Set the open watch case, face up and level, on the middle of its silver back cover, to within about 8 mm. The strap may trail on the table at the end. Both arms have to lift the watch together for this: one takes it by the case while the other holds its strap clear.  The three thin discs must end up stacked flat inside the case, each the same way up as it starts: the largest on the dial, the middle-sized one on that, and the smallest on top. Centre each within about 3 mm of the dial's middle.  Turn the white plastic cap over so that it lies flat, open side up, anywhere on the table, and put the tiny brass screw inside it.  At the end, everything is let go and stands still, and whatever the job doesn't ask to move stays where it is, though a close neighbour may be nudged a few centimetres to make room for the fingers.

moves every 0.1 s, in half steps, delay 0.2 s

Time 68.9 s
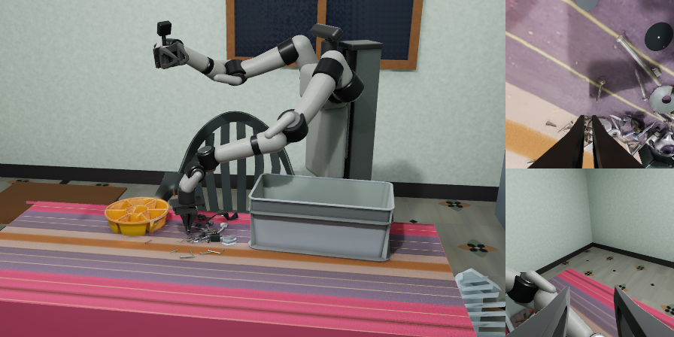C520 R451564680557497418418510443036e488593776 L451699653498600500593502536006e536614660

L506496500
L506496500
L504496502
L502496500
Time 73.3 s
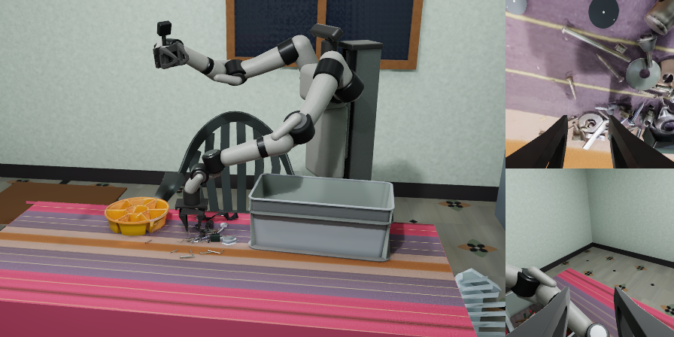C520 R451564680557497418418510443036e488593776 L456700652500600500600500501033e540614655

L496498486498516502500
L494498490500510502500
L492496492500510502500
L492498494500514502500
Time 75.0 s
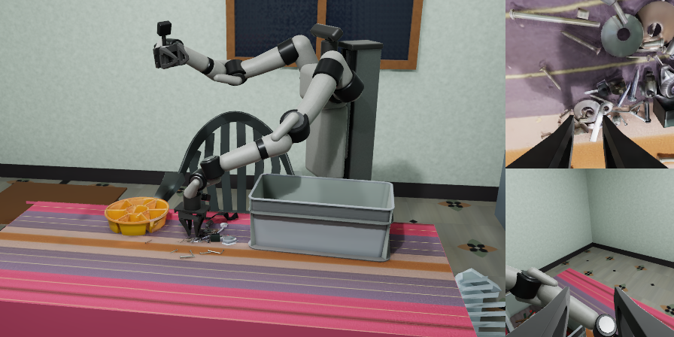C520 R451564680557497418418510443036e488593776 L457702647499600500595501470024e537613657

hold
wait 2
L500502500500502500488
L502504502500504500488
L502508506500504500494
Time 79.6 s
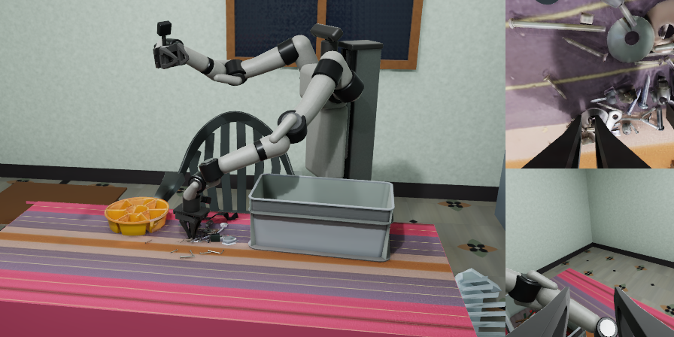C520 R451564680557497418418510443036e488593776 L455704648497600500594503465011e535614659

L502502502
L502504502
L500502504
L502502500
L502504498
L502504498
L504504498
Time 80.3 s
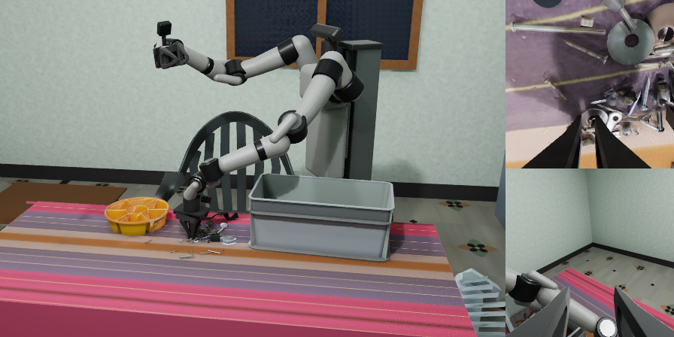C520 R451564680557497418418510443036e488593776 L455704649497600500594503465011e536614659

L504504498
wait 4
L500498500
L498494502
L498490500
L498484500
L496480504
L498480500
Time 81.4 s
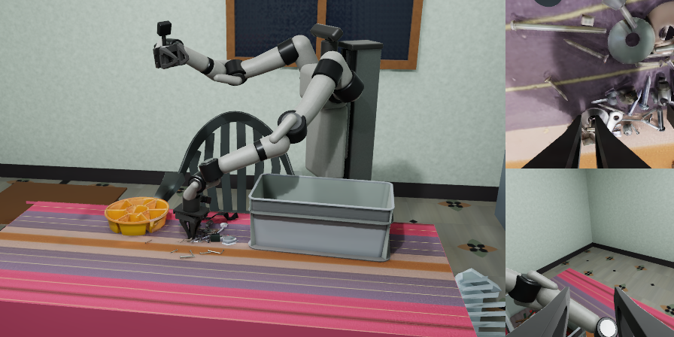C520 R451564680557497418418510443036e488593776 L455704649497600500594503465011e535614659

L494480498498500500495
L492482496498500500495
L492484498
L492484500
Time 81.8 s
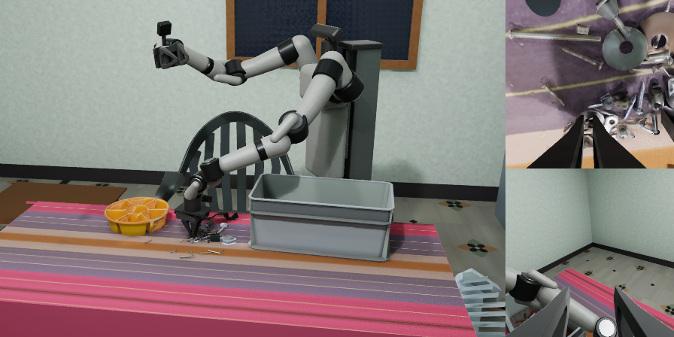C520 R451564680557497418418510443036e488593776 L457704649498600501594502465005e536614658

L490484500
L490484500
L494490500
L494490498
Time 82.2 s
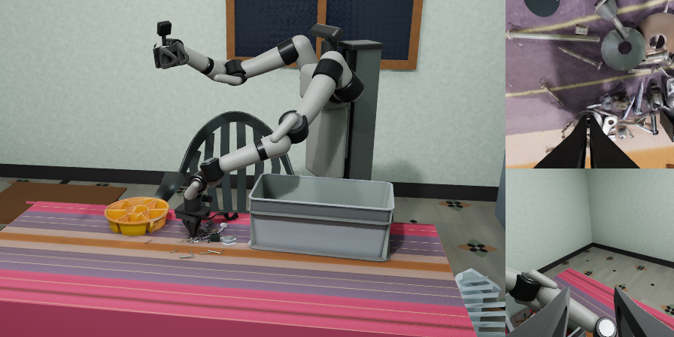C520 R451564680557497418418510443036e488593776 L457704649499600501594501465002e536614658

L496494500
L496496502
hold
hold
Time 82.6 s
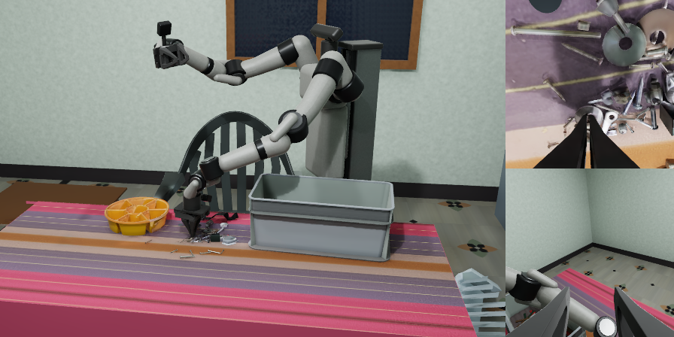C520 R451564680557497418418510443036e488593776 L456703649499600500594501465002e536614658

hold
L502500498500500500506
L500500500500500500506
L498500502500500500505
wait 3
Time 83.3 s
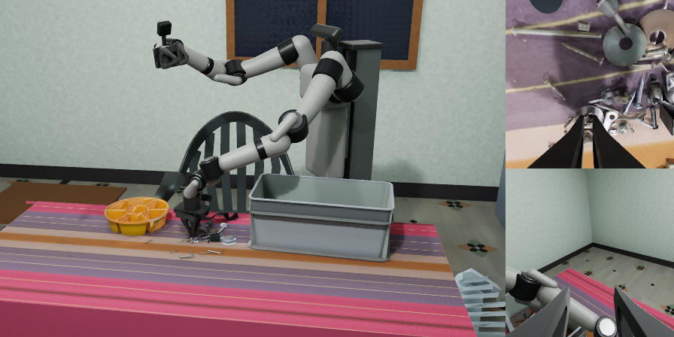C520 R451564680557497418418510443036e488593776 L456703649499600500594501465007e536614658

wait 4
L500502500
L500506500
L500510500
L498510504
L498508506
L498506506
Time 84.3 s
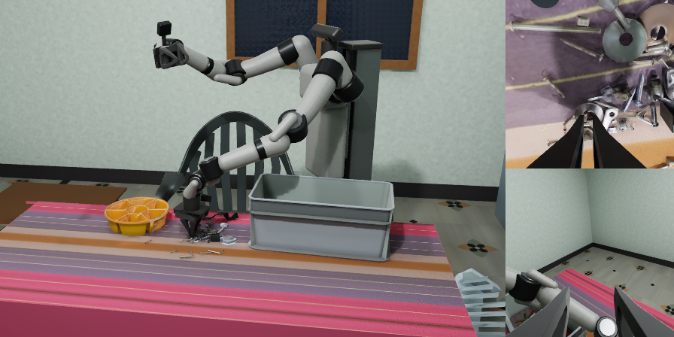C520 R451564680557497418418510443036e488593776 L456703648499600499594501465007e536614659

L498504502
hold
L500504502
L500504504
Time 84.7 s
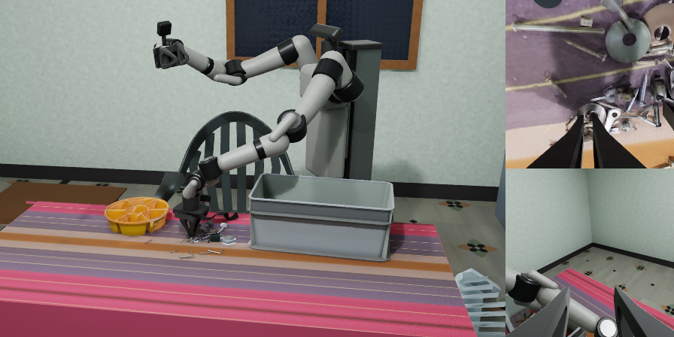C520 R451564680557497418418510443036e488593776 L456703649499600499594501465007e535614659

L498502504
hold
hold
hold
hold
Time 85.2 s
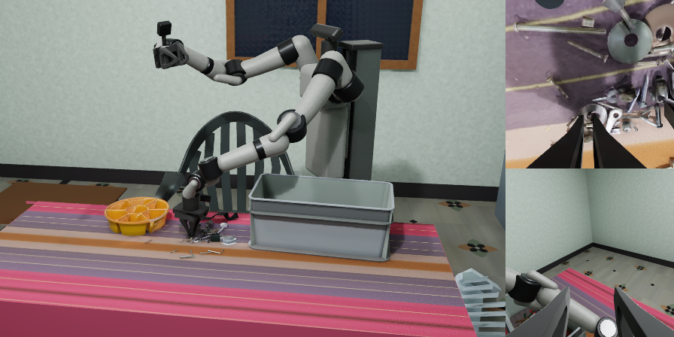C520 R451564680557497418418510443036e488593776 L455704649499600499594501465007e535614660

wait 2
L502504498
L502508498
L502508500
L500504502
L502504502
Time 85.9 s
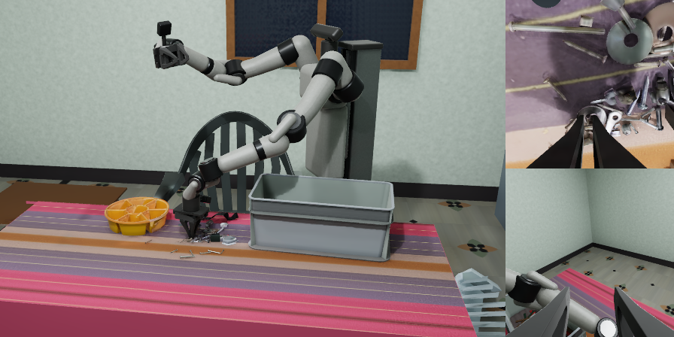C520 R451564680557497418418510443036e488593776 L455704649498600499593501465007e535614660

L502504502
L502504502
L502504500
L502504500
L504504502
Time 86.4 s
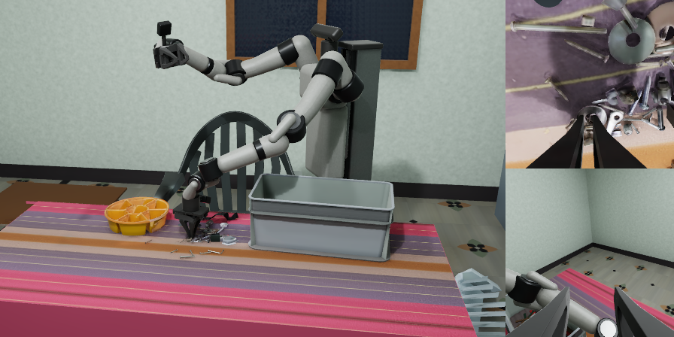C520 R451564680557497418418510443036e488593776 L455704649498600499593501465008e535614660

L504504502
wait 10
L498498500
L494492498
L492488496
L490484496
L494482498
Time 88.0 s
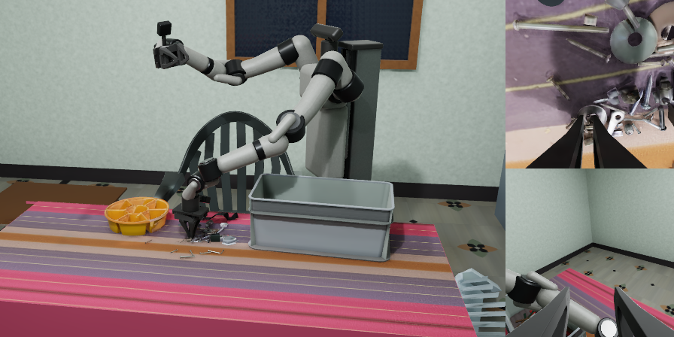C520 R451564680557497418418510443036e488593776 L455704649498600500594502465008e534614660

L498482500
L502484500
L502484494
L504484492
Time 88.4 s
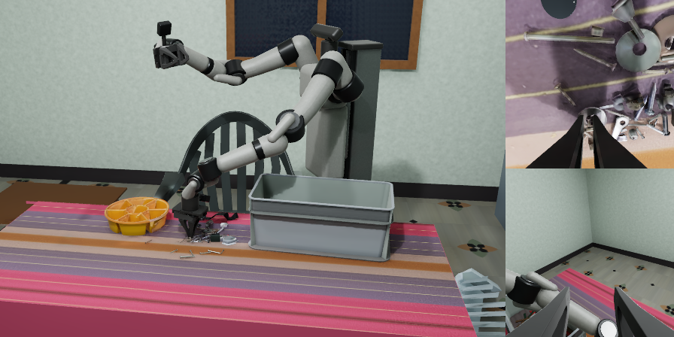C520 R451564680557497418418510443036e488593776 L455704651498600501593502464008e534614661

L500484496
L498486494
L496488494
L496486494
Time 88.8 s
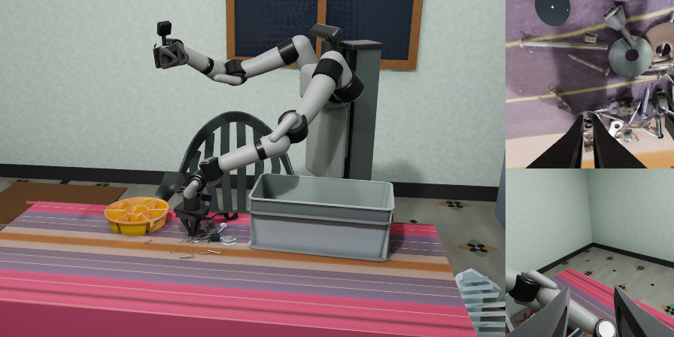C520 R451564680557497418418510443036e488593776 L456704651498600501594502465008e536614659

L496486494
L496488494
L496494496
L496498496
L498504498
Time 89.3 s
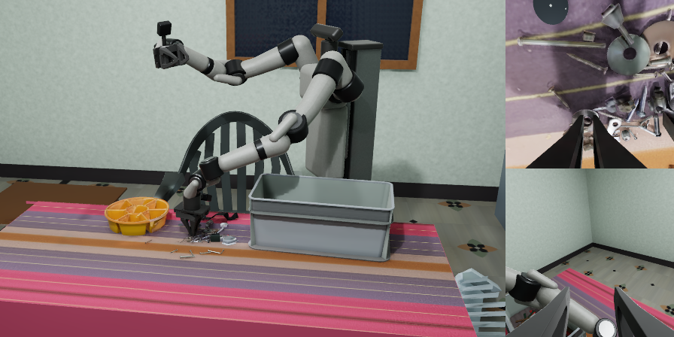C520 R451564680557497418418510443036e488593776 L456704651499600501594501465008e536614659

L500508498
L498504500
L496504502
L496504502
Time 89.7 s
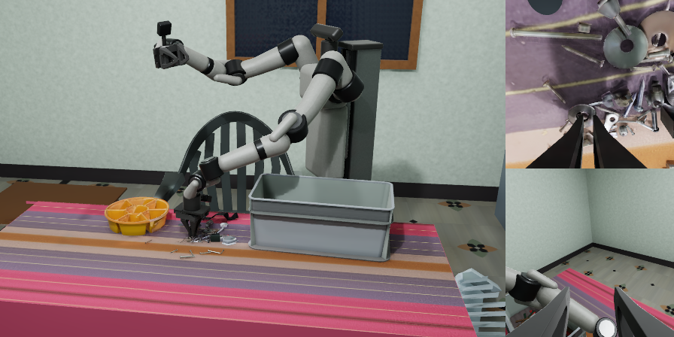C520 R451564680557497418418510443036e488593776 L456704649499600499594501465008e536614659

L496504502
L496502502
hold
hold
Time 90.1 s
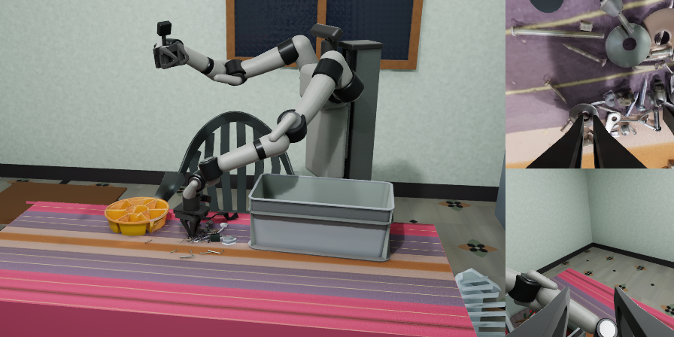C520 R451564680557497418418510443036e488593776 L456704649499600499594500465008e535614660

hold
hold
hold
hold
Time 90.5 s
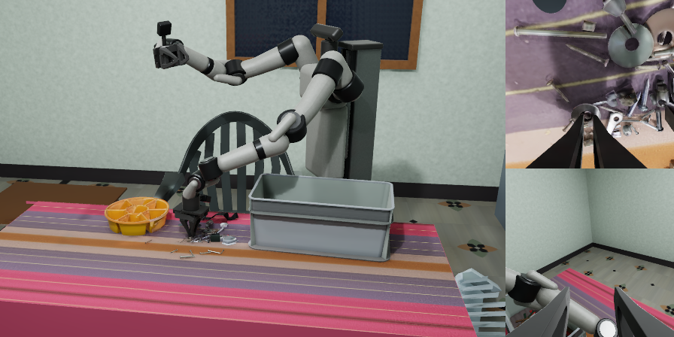C520 R451564680557497418418510443036e488593776 L455704649499600499594501465008e535614660

L500500498
hold
L500500498
L498500498
L498500496
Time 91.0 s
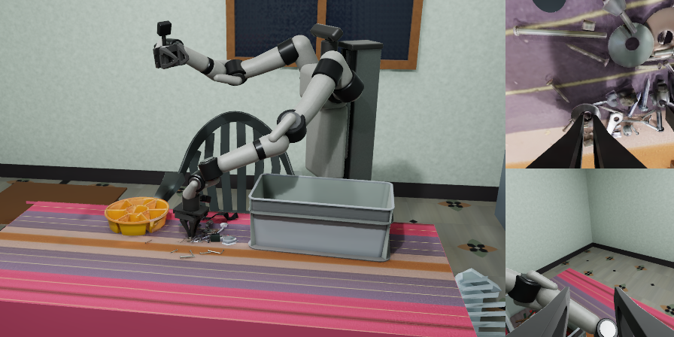C520 R451564680557497418418510443036e488593776 L455704649499600499594501465008e535614660

hold
L498500498
L498500496
L500502496
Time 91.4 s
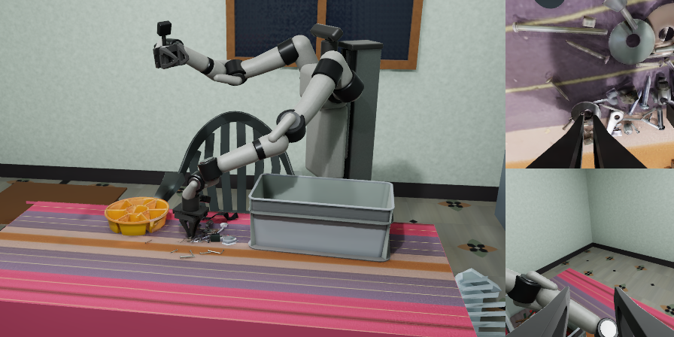C520 R451564680557497418418510443036e488593776 L455704649498600499594501465008e534614660

L500502498
L500500498
L500500496
hold
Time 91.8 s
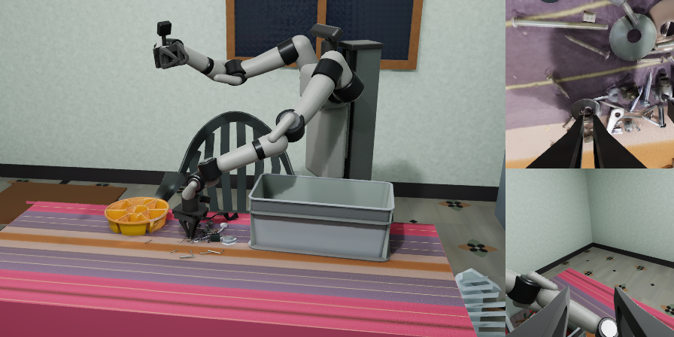C520 R451564680557497418418510443036e488593776 L455704648498600499594501465008e534614661

hold
hold
hold
hold
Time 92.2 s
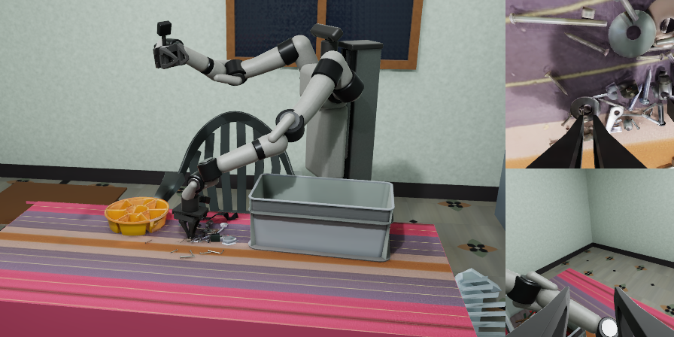C520 R451564680557497418418510443036e488593776 L455704648498600499594501465008e534614661

hold
L498502500
L498502498
hold
L500502498
hold
L500502498
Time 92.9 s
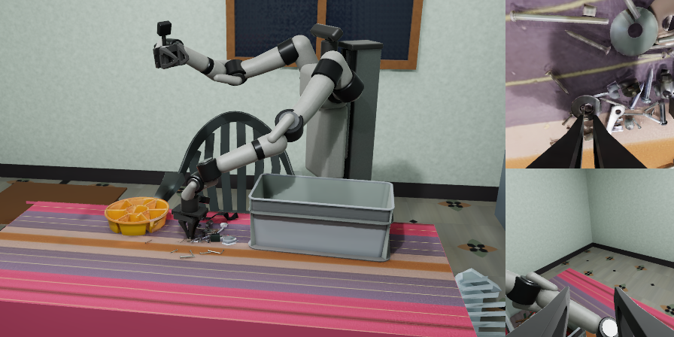C520 R451564680557497418418510443036e488593776 L455704647498600499594501465008e533614662

L498500498
L498502498
L500502498
L500502498
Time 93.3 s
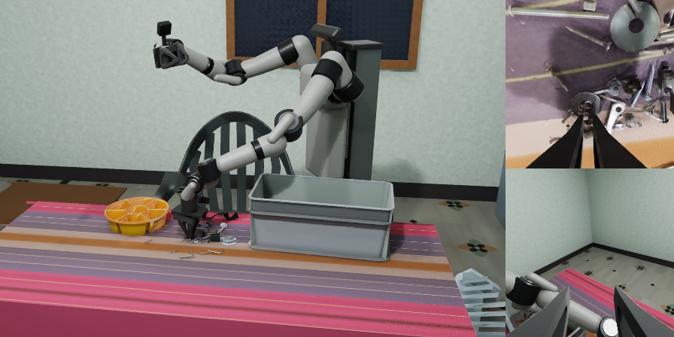C520 R451564680557497418418510443036e488593776 L454704647498600499594501465008e532614662

hold
hold
hold
hold
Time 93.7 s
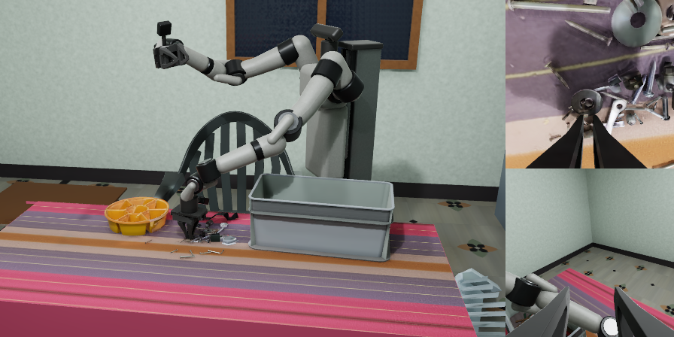C520 R451564680557497418418510443036e488593776 L454704646498600499594502465008e532615663

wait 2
L502500498
L500502498
hold
L500502498
hold
L500502498
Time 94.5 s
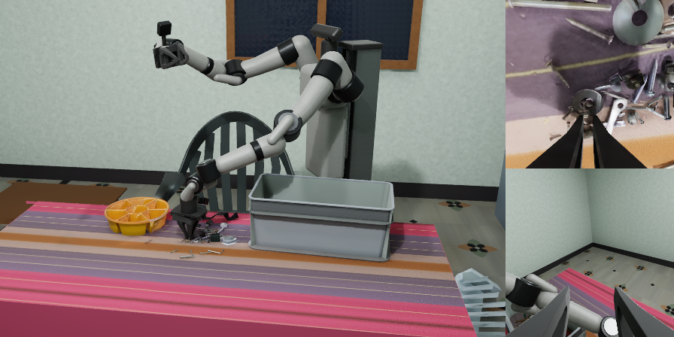C520 R451564680557497418418510443036e488593776 L454704646498600499594502465008e532615663

hold
L500502496
L500502496
L502502496
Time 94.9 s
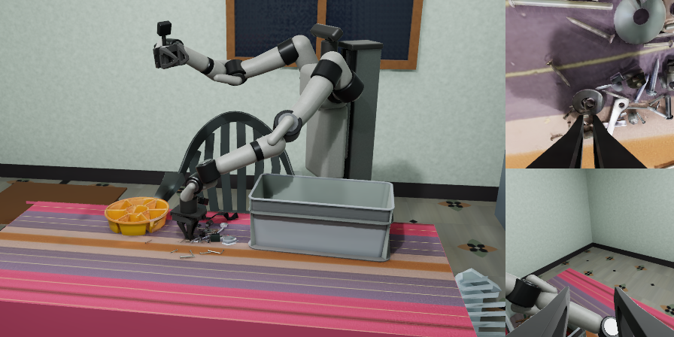C520 R451564680557497418418510443036e488593776 L453705646497600499593502465008e531615663

hold
hold
hold
hold
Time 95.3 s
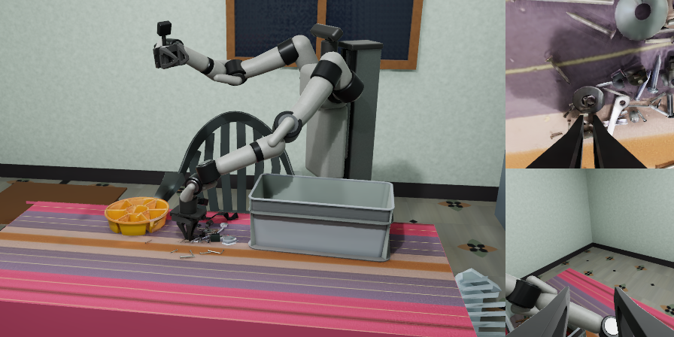C520 R451564680557497418418510443036e488593776 L453705645497600500594502465008e531616664

L500498498
L498496498
L496494498
L496494500
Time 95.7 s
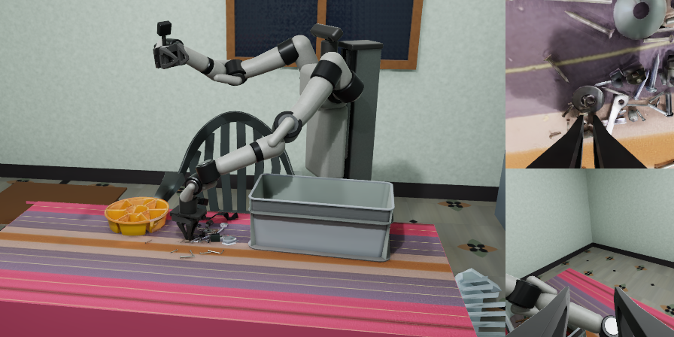C520 R451564680557497418418510443036e488593776 L453705645498600499594502465008e531616664

L496494500
L494492500
L494492498
L494492500
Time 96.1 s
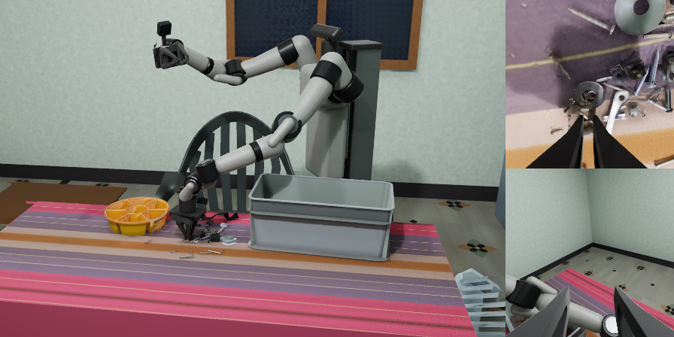C520 R451564680557497418418510443036e488593776 L453704644498600499594502465008e531616664

L494492500
L492490500
L494490500498500502500
L496492502494500504500
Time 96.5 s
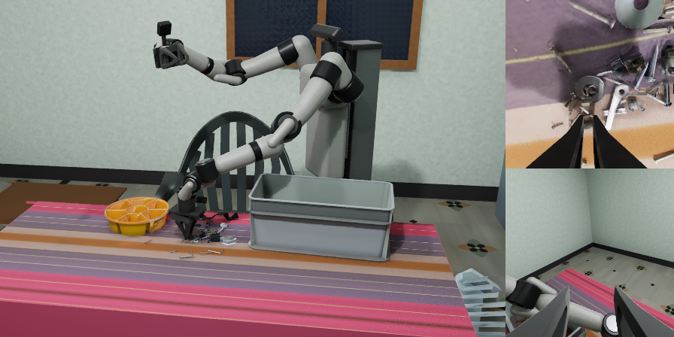C520 R451564680557497418418510443036e488593776 L453703644499600499594501465008e531616664

L492488498492498506500
L488480488490498510500
L493482480488498510500
L492486490488498508500
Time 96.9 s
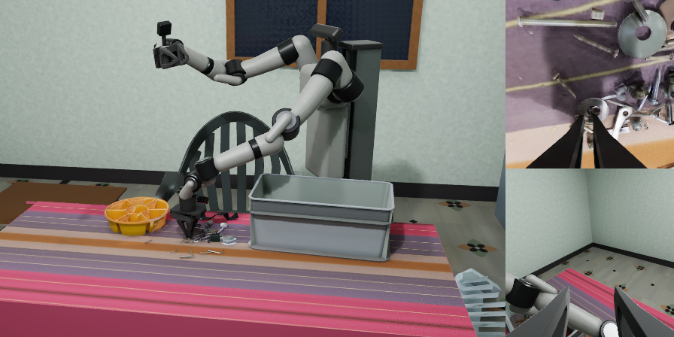C520 R451564680557497418418510443036e488593776 L453704647499600496593499464008e531614664

L490486496488500510500
L490486498490500510500
L494488494494498506500
L494490494
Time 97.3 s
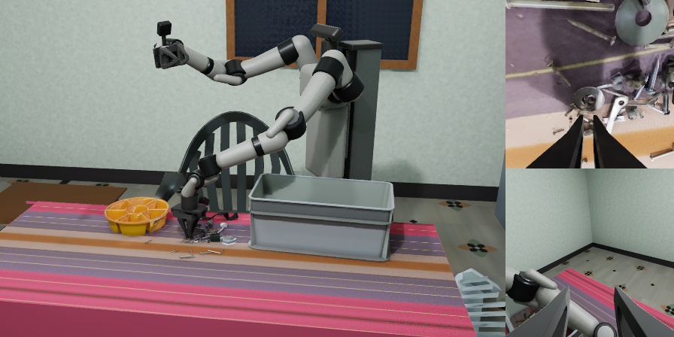C520 R451564680557497418418510443037e488593776 L453703646495599487593500464008e534612660

L492490498
L492492500
L494492500
L496496502
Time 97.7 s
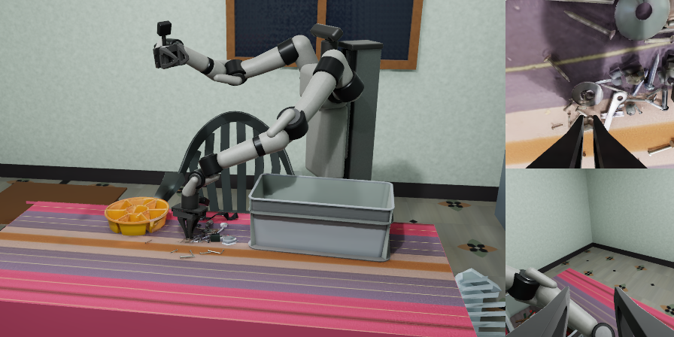C520 R451564680557497418418510443037e488593776 L453703645495599485594500465008e535611659

L498502504
L500506504
L502508506
L502508508
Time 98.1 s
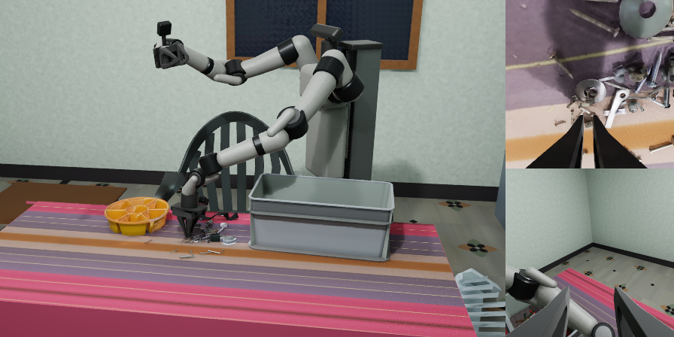C520 R451564680557497418418510443037e488593776 L453702645494599485594501465008e535611659

L500506508
L502506504
L502508506
L502508506
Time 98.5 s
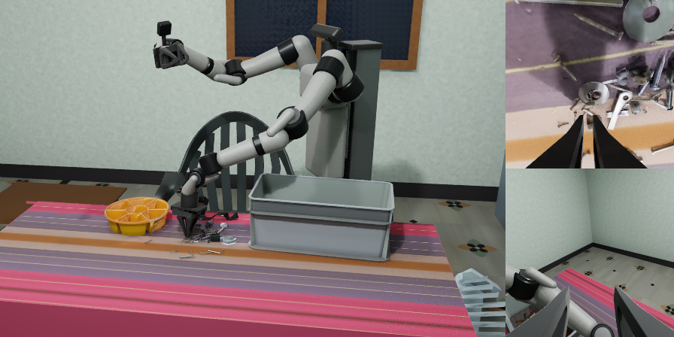C520 R451564680557497418418510443037e488593776 L452702646493599484594501465008e536611659

L502510506
L504510508
L504510506
L502508506
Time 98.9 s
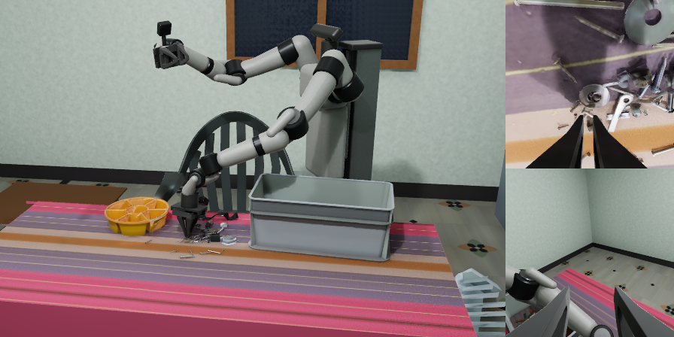C520 R451564680557497418418510443037e488593776 L452703646493599484594501465008e536611659

L502506502
L502506502
L500504504
L502504502
L502504502
hold
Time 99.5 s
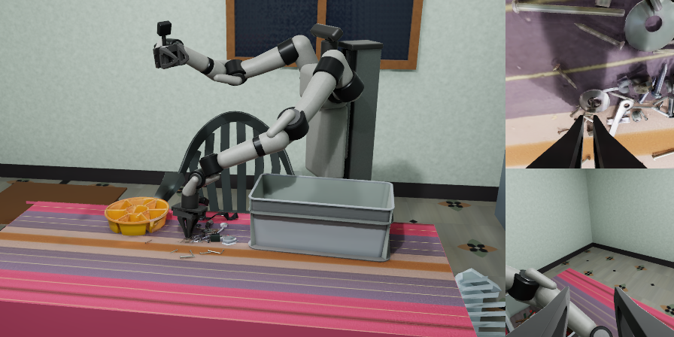C520 R451564680557497418418510443037e488593776 L453703647493599484594501465008e536612659

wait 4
L500502502
L500502502
L502504500
L502504500
L502504500
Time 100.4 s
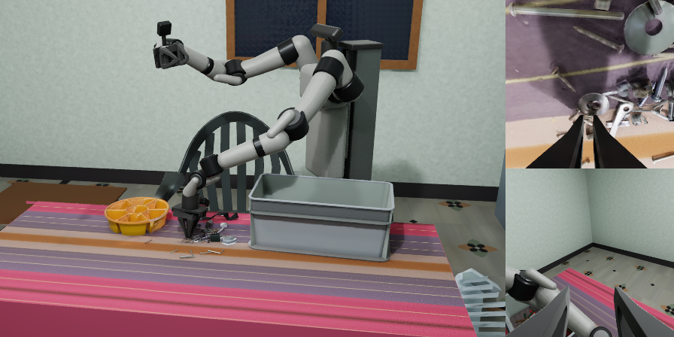C520 R451564680557497418418510443037e488593776 L453704647493599485594501465008e536612659

hold
L500502500
L500502502
hold
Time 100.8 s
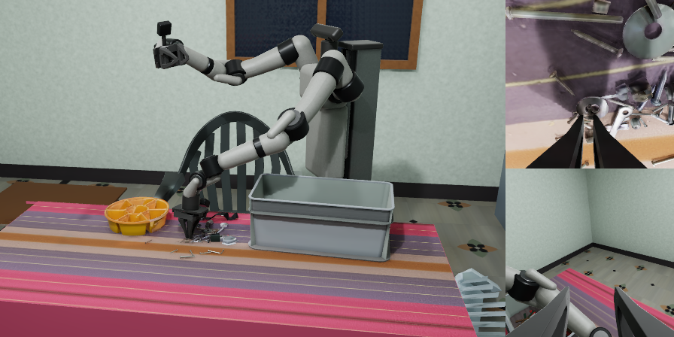C520 R451564680557497418418510443037e488593776 L453705647493599485594501465008e536612659

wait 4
L502502502
L502502502
L502500502
hold
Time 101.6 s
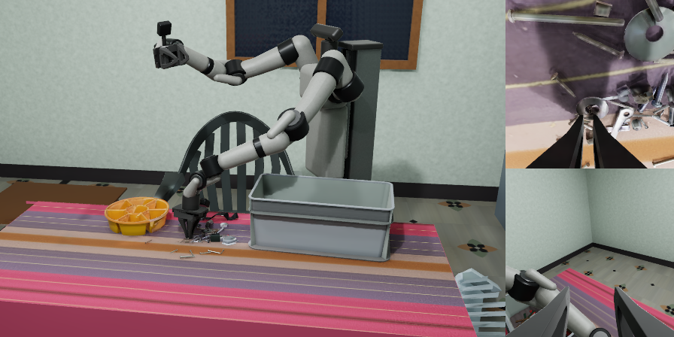C520 R451564680557497418418510443037e488593776 L453705648493599485594501465008e536612659

L502500502
hold
L504500502
L504500502
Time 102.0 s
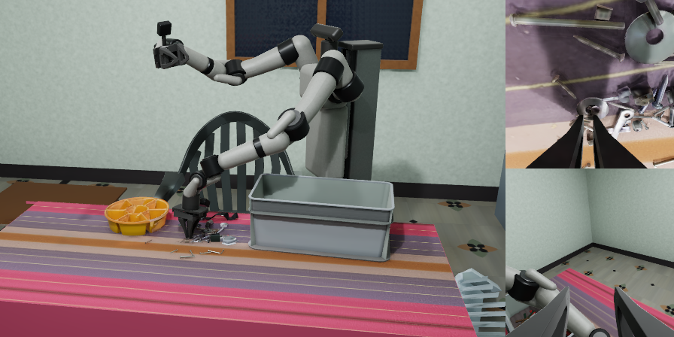C520 R451564680557497418418510443037e488593776 L453705648493599485594502465008e536613659

hold
L502500502
hold
hold
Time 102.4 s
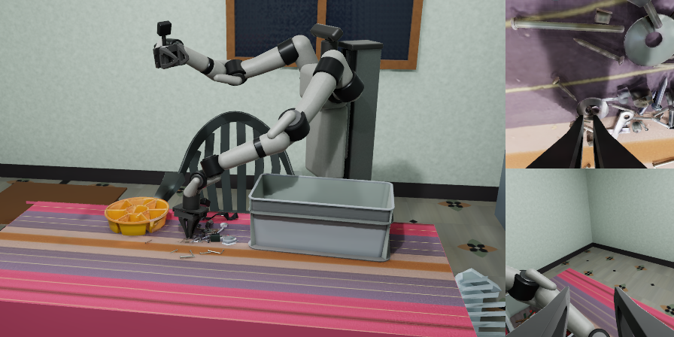C520 R451564680557497418418510443037e488593776 L453705648492599485594502465008e536612659

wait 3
L500498500
L498496498
L496494496
L494492496
L492490498
L494490496
L496488492
L494488492
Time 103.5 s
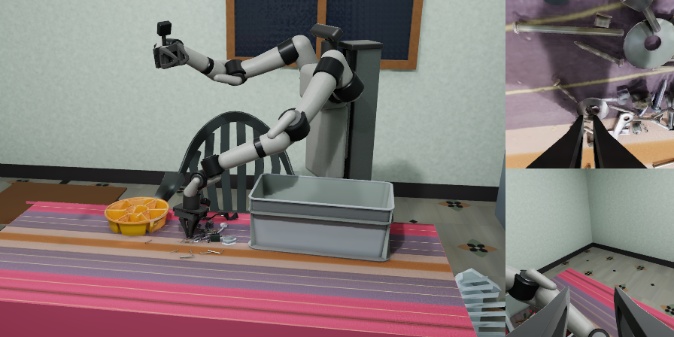C520 R451564680557497418418510443037e488593776 L453705649493599485594502465008e537612659

L492486492
L490484492
L492482500500506500512
L498484504502512500512
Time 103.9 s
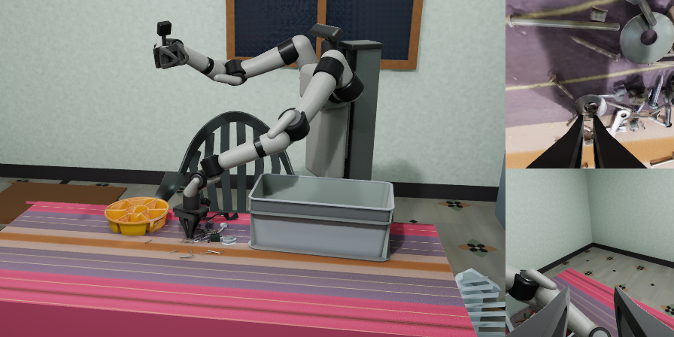C520 R451564680557497418418510443037e488593776 L454704648494599486594501465008e536612659

L502486504502516500518
L500488504502518500512
L500490500502518500506
L496492500500512502500
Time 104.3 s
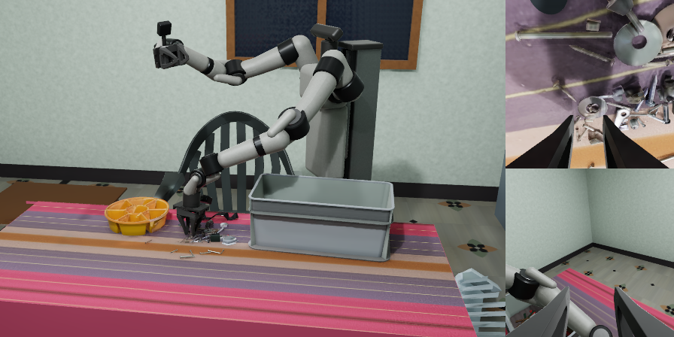C520 R451564680557497418418510443037e488593776 L454703650494599488591501458027e536611658

L496492500500510502500
L498490498500512502500
L500490498500514500500
L500490496500514500500
